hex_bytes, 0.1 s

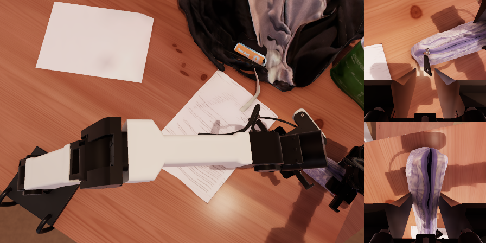R 355 682 39, -3 99 11, -64 6 -76, 40. L 243 670 86, 48 86 15, 52 -14 -84, 25. Camera 753, 0 97 23, 100 0 0

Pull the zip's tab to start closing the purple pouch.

800800800800800800FFF7FB7E27D77D4833845B4F
